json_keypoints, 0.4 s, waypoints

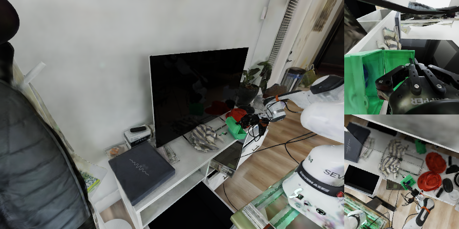R 488 -211 629, 21 98 -8, 3 7 100, 5. Camera -28 632 1222, 75 -41 -52, -47 -88 2
{"arm": {"points": [462.8, -328.2, 638.6, 487.2, -212.1, 616.8, 488.0, -210.3, 641.3]}}

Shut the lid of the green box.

{"arm": {"points": [461.5, -329.3, 637.1, 486.8, -213.3, 617.1, 487.3, -211.7, 637.0]}}
